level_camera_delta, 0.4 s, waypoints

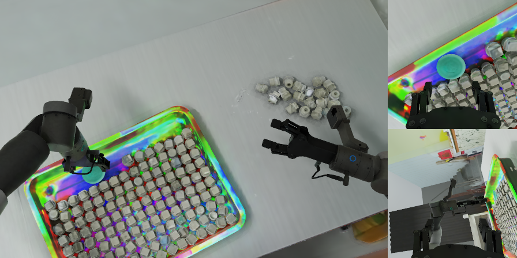R 168 980 357, -94 -3 33, -11 97 -23, 71. L -243 1075 311, 0 100 0, 100 0 -4, 64. Camera 1162, 0 94 35, 100 0 0

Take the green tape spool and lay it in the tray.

R500500500500500500501 L499472502501500500499
